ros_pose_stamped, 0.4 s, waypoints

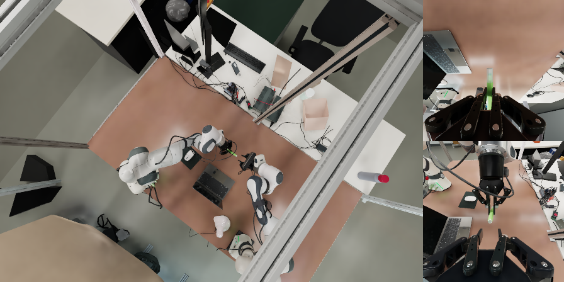R 568 -31 310, -3 58 -82, 100 3 -1, 42. L 566 64 255, -1 -63 -77, 100 -3 1, 14. Camera 455 166 1528, 7 5 -100, 59 -81 0
right_pose: {position: {x: 0.5680, y: -0.0307, z: 0.3100}, orientation: {x: -0.665, y: -0.683, z: -0.205, w: 0.222}}
right_gripper: {position: 0.0418}
left_pose: {position: {x: 0.5660, y: 0.0644, z: 0.2554}, orientation: {x: 0.676, y: 0.656, z: -0.238, w: 0.238}}
left_gripper: {position: 0.0142}

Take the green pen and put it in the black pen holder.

right_pose: {position: {x: 0.5749, y: -0.0267, z: 0.3144}, orientation: {x: -0.668, y: -0.680, z: -0.208, w: 0.217}}
right_gripper: {position: 0.0419}
left_pose: {position: {x: 0.5710, y: 0.0580, z: 0.2552}, orientation: {x: 0.657, y: 0.672, z: -0.239, w: 0.244}}
left_gripper: {position: 0.0001}
